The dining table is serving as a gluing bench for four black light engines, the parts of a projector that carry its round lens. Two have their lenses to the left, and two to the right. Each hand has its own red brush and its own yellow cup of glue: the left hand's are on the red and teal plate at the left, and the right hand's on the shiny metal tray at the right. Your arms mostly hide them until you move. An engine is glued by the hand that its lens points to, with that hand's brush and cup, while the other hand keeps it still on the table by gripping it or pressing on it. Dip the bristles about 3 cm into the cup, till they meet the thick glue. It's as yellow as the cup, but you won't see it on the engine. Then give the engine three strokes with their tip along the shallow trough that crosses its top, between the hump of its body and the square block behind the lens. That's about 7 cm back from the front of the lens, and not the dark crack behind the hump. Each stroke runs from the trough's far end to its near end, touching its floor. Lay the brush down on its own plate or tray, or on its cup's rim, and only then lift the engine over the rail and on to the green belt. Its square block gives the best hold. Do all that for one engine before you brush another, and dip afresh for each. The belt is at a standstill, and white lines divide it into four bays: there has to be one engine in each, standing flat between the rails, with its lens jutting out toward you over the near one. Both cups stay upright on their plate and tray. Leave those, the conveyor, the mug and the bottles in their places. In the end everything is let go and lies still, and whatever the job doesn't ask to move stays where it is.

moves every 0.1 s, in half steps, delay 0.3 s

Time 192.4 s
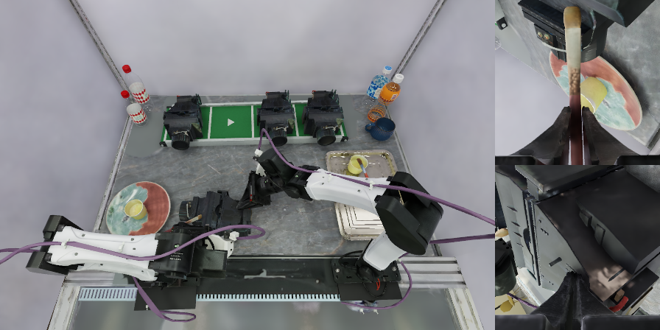C560 R483689323428569505570572501000 L447677301496578563494563422007

R507512501 L495504482488496504494
R506512499 L496504484490498503494
R506512499 L496504488492498502494
R506512499 L498504492
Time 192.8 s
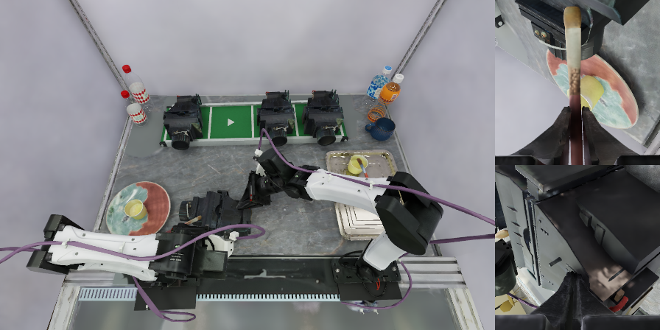C560 R483689323428569505570572501000 L446677300496579561495561421007

R507512501 L499504494
R507512501 L500504496
R507512501 L500504496
R506512499 L501504497
